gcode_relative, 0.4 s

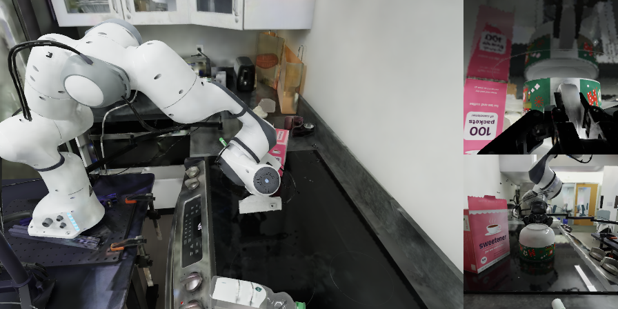R 575 90 51, 1 80 -60, -100 0 -2, 19. Camera 431 -717 686, 8 84 -54, 100 -10 0

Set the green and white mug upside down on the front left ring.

G91 G1 X-0.3 Y0.1 Z-1.2 A0.2 B0.4 C-0.2 S0.0
